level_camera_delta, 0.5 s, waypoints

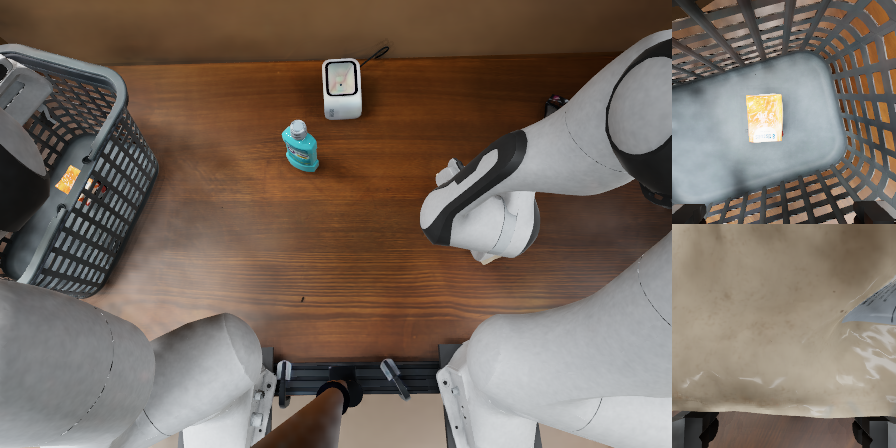R 248 873 293, -13 99 -5, 36 0 -93, 78. L -546 650 375, 19 98 -4, 53 -7 85, 77. Camera 896, -1 95 32, 100 1 0

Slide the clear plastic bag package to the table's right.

R579500511499504501500 L537432504503504497501
